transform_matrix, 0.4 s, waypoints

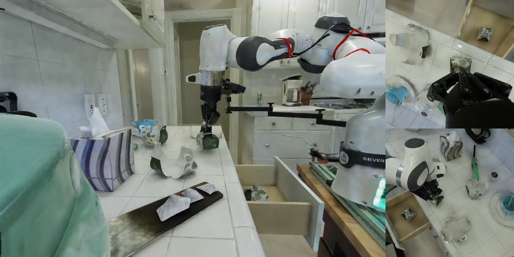R 447 -143 296, 7 -18 -98, -39 90 -19, 2. Camera 428 550 450, 11 -97 -21, -99 -11 -2
matrix: -0.920 -0.386 0.069 0.447 -0.392 0.903 -0.177 -0.143 0.006 -0.190 -0.982 0.296; gripper: 0.002

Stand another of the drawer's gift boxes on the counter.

matrix: -0.919 -0.385 0.087 0.456 -0.395 0.896 -0.204 -0.149 0.000 -0.222 -0.975 0.288; gripper: 0.000
